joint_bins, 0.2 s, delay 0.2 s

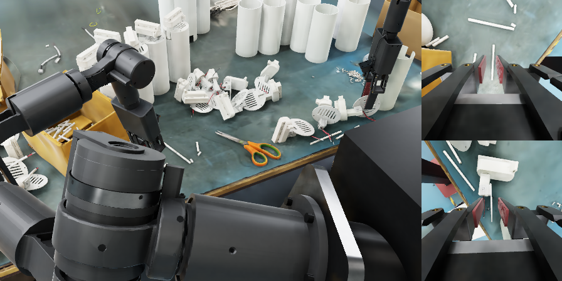R joints -75 55 112 -104 54 125 -41, 456 -418 64, -3 2 -100, 92 -40 -3, 31. L joints 29 51 -36 -92 -73 79 -8, 503 252 58, 10 -17 -98, -86 -52 0, 21. Camera -212 421 817, 65 -30 -69, -42 -91 0

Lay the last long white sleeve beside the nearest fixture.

157 126 117 141 126 140 133 96 131 130 130 130 131 123 130 65
